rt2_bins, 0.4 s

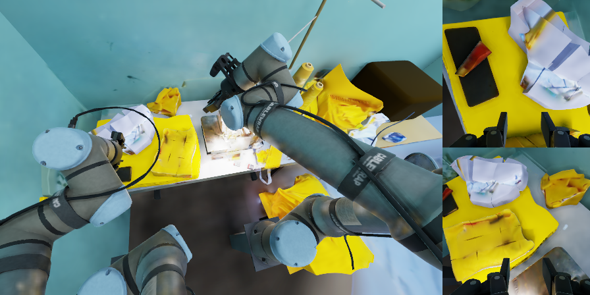R 505 -91 279, 24 52 -82, 83 -55 -10, 42. L 395 248 196, 45 10 -89, 86 -32 40, 43. Camera 69 4 740, 46 -19 -86, -22 -97 10

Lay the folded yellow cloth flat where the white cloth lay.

0 135 140 120 119 138 132 133 120 111 123 127 134 125 129
